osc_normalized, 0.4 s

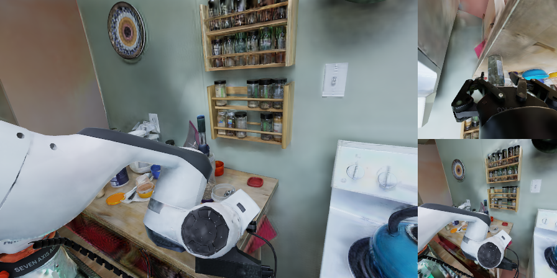R 361 -374 61, 71 27 -65, -35 94 1, 75. Camera -70 -618 519, 77 54 -35, 54 -83 -9

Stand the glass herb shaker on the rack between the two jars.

[0.009, 0.005, -0.005, 0.000, 0.003, -0.002, -0.50]
